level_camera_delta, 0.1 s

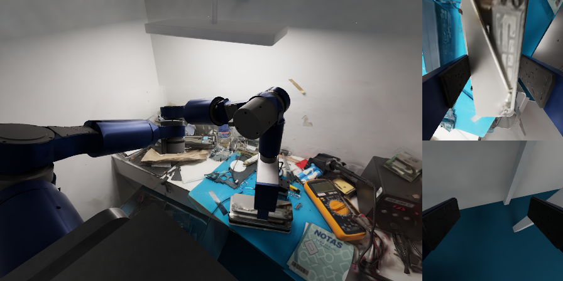R 639 739 60, 51 66 55, 75 -3 -66, 86. L 135 464 322, 9 100 0, -24 2 -97, 57. Base. Head 41 38. Camera 526, 0 61 79, 100 1 0

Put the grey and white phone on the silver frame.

R500500500 L500500497500500500459 B500500500 E500500
